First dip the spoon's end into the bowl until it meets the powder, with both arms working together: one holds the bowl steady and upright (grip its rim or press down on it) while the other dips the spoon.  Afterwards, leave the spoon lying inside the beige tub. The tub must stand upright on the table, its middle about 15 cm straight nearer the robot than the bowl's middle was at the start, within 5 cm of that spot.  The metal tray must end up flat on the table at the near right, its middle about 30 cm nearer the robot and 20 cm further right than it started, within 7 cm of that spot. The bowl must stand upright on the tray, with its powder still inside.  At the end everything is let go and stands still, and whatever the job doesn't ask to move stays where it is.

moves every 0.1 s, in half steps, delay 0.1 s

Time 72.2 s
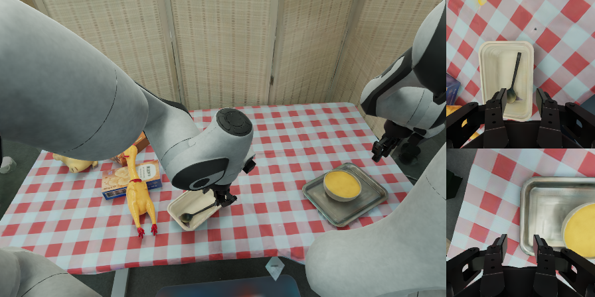C546 R624662398500600502413501451036e576534314 L487658359482597519567526431040e439526279

R499474490 L497472477
R499494490 L497494477
R499502492 L499504478494500501500
R501502492 L499504478494500501500
R501500494 L500502480
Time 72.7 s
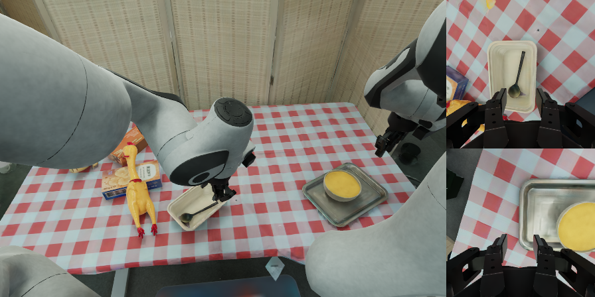C546 R623659398500600502413501451036e574532310 L486655358482596519567526431040e436525273

R502498496 L502500484
R502498498 L501498490
R502498498 L501496494
R504496500 L500496498
R504496500 L498496500
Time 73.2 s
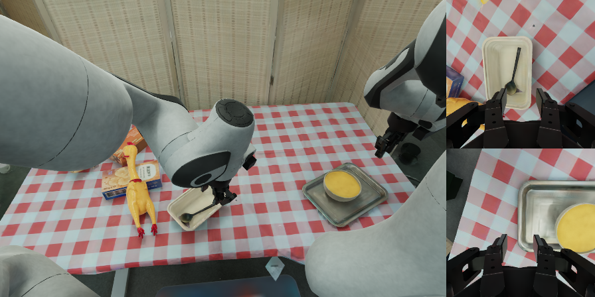C546 R623659397500600501413500451036e574532310 L487655356481597517567525430040e436525273

R504496500
R504496500
R504496500
hold
hold
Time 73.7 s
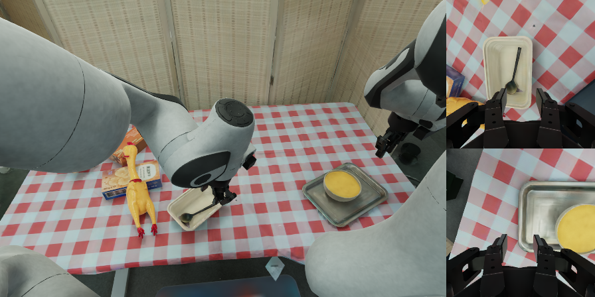C546 R623659397500600500413500451036e574532310 L486654356481597517567525430040e436525272

hold
hold
hold
hold
hold
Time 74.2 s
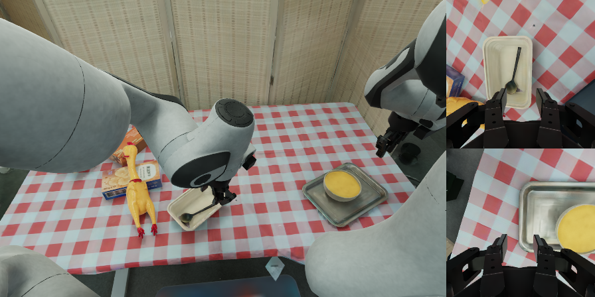C546 R624659397500600500413500451036e574532310 L486655356481597517567525430040e436525272

hold
hold
hold
hold
hold
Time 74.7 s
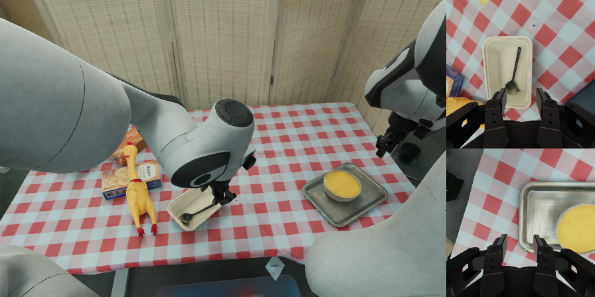C546 R624659397500600500413500451036e574532310 L486655356481597517567525430040e436525272

hold
hold
hold
hold
hold
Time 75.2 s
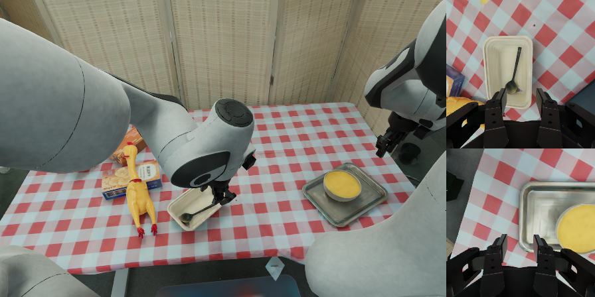C546 R624659397500600500413500451036e574532310 L486655356481597517567525430040e436525272

done
